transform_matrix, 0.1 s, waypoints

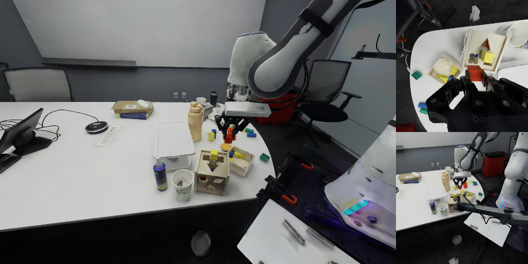R 411 93 258, 2 0 -100, 66 75 2, 30. Camera 162 524 598, 58 -59 -56, -69 -72 4
matrix: -0.747 0.665 0.023 0.411 0.665 0.747 0.002 0.093 -0.016 0.017 -1.000 0.258; gripper: 0.030

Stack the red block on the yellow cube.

matrix: -0.662 0.749 0.001 0.429 0.749 0.662 0.001 0.144 0.000 0.002 -1.000 0.244; gripper: 0.000
